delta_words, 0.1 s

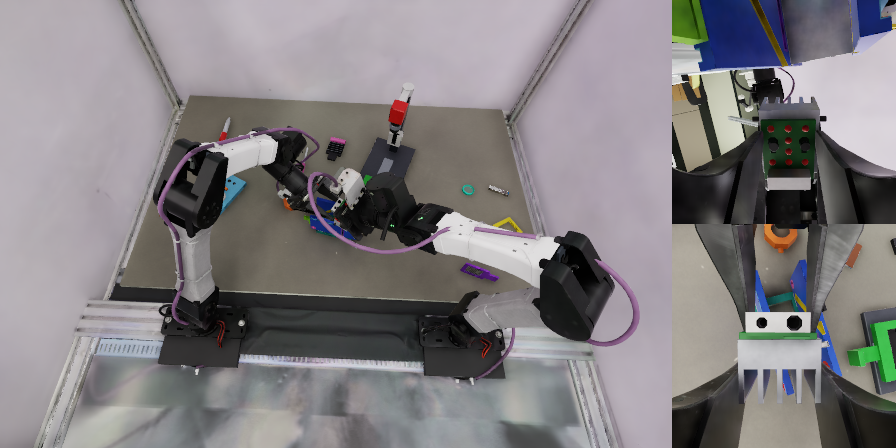R 42 729 430, -63 58 52, 55 -15 82, 49. L 5 742 455, 71 61 -36, 55 -15 82, 43. Camera 869, 1 87 49, 100 -2 0

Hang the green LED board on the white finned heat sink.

R up 1 tipaway 1 tipleft 1 close 15 L down 6 away 3 tipaway 2 tipleft 2 close 14
